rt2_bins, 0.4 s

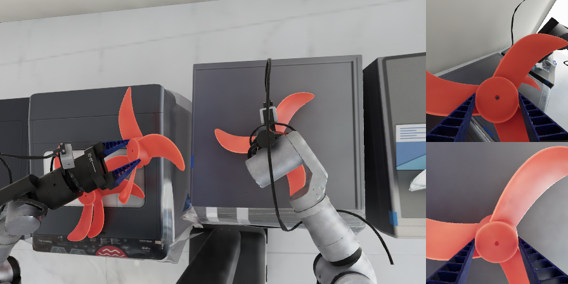R 506 -266 100, 26 4 -97, 17 -99 0, 68. L 463 94 305, 51 -82 -26, -75 -57 34, 66. Camera 453 -238 894, 6 20 -98, 2 -98 -20

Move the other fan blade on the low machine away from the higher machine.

0 119 105 128 130 127 133 188 149 94 108 163 132 135 191
